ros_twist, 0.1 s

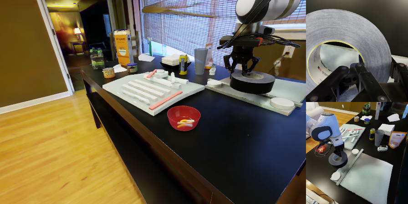R 456 -178 112, 1 -1 -100, 100 9 1, 38. Camera 180 503 337, 71 -53 -46, -62 -78 -6

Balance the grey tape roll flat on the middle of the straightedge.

twist: {linear: {x: 0.047, y: -0.138, z: -0.006}, angular: {x: 0.00, y: 0.01, z: -0.23}}
gripper: {position: 0.000}
